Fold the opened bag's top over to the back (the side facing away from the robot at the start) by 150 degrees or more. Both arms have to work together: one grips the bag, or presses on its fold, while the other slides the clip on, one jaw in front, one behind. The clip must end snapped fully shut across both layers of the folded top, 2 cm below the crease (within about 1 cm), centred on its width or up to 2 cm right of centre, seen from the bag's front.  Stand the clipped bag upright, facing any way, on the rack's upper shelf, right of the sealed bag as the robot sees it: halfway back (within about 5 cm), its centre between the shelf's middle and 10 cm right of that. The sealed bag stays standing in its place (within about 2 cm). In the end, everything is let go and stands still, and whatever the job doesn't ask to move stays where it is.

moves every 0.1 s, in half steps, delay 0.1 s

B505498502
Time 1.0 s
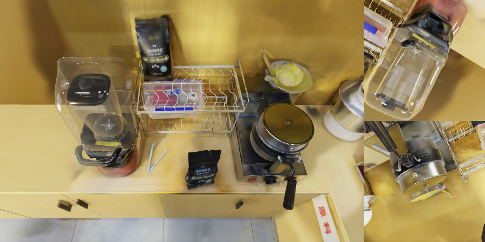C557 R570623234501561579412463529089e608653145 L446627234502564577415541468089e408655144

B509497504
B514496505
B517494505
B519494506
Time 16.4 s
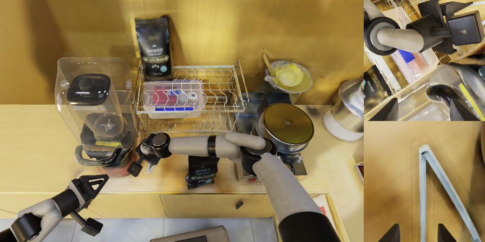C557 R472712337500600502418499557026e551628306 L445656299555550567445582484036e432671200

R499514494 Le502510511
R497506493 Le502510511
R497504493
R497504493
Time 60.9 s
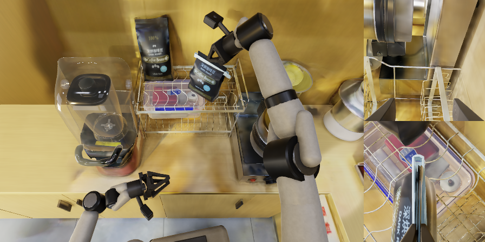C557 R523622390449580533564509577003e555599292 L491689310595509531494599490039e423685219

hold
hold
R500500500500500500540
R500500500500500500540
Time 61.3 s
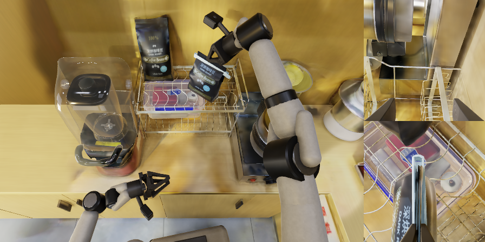C557 R523622390449579533563509577011e555599292 L491689310595509531494599490039e423685219

R502502502502500500533
R504502503502500500513
R504500503
R506498503
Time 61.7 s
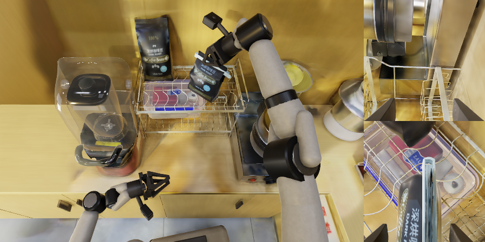C557 R523622390449579533563509577043e555599292 L491689310595509531494599490039e423685219

hold
hold
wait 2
R518480481
R535456464
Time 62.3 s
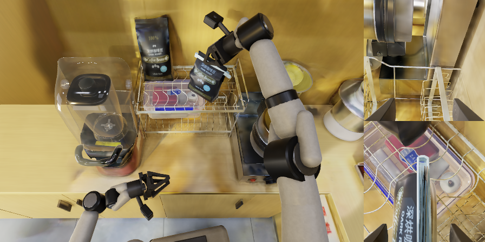C557 R523622389448579532563511577043e558597290 L491689310595509531494599490039e423685219

R545438447
R531436435
R521460445
R515478464
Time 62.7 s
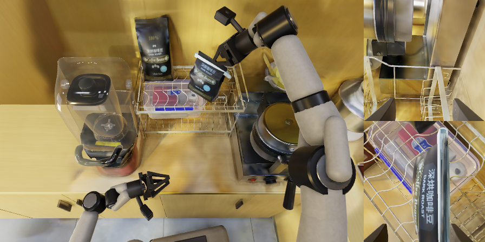C557 R529610377447578533562510578043e567593283 L491689310595509531494599490039e423685219

R512492478
R508496481
R505496485
R503494484
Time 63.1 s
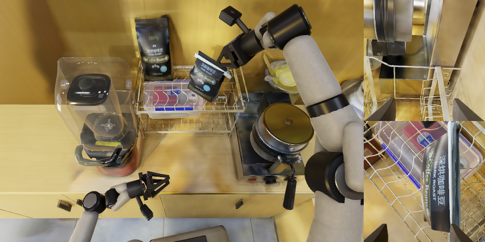C557 R531609374447578533562510577043e571591280 L491689310595509531494599490039e423685219

R505498487
R505498487
R505498487
R502500490
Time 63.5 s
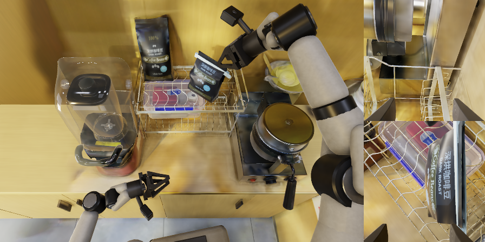C557 R531608372447578533563510577043e572590279 L491689310595509531494599490039e423685219

R503502496
R502504498
R500506498
R502506500
R502506500
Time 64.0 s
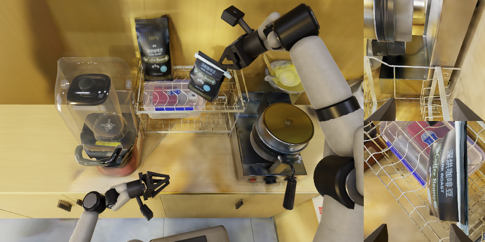C557 R531608371447578533563510577043e573590278 L491689310595509531494599490039e423685219

R500504500
hold
hold
hold
hold
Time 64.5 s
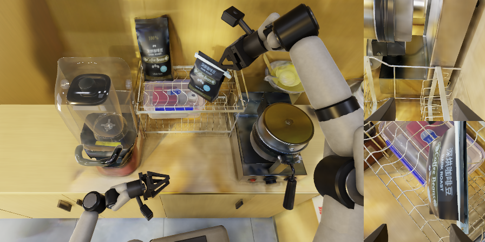C557 R531608371448579533563510577043e573590278 L491689310595509531494599490039e423685219

hold
hold
hold
hold
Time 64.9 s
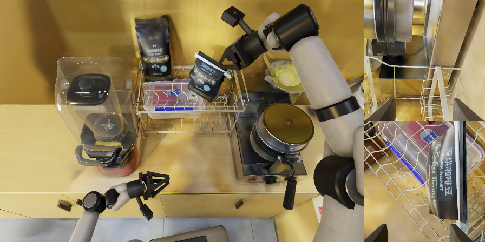C557 R531608371448579533563510577043e573590278 L491689310595509531494599490039e423685219

hold
hold
hold
hold
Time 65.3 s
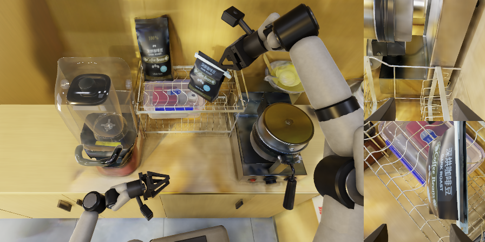C557 R531608371448579533563510577043e573590278 L491689310595509531494599490039e423685219

hold
hold
hold
hold
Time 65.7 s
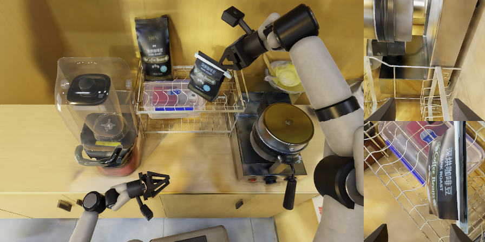C557 R531608371448579533563510577043e573590278 L491689310595509531494599490039e423685219

done
